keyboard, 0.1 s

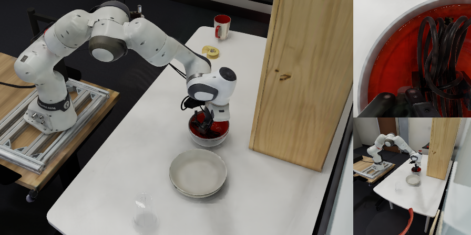R 121 1358 1302, -18 98 11, 54 1 84, 41. Camera 1406, 0 70 71, 100 0 0

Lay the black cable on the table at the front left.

> r11 x40
